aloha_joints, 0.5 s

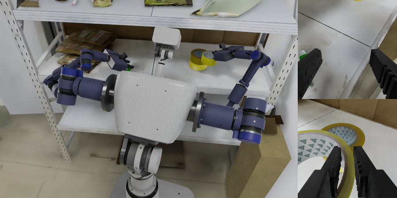R joints -11 93 108 -114 46 105 -37, 736 -206 154, 58 69 -43, 76 -65 0, 12. L joints -7 50 -51 -144 -52 83 -34, 508 250 125, 61 -57 -55, -70 -71 -4, 47. Base. Camera -603 -212 981, 69 22 -69, 30 -95 0
[-0.126, 0.865, -0.896, -2.515, -0.913, 1.445, -0.595, 0.57, -0.192, 1.620, 1.883, -1.990, 0.807, 1.827, -0.648, 0.14, 0.000, 0.000, 0.000]

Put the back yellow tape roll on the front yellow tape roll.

[-0.126, 0.865, -0.896, -2.515, -0.913, 1.445, -0.595, 0.57, -0.168, 1.620, 1.878, -1.973, 0.803, 1.828, -0.644, 0.00, 0.000, 0.000, 0.000]
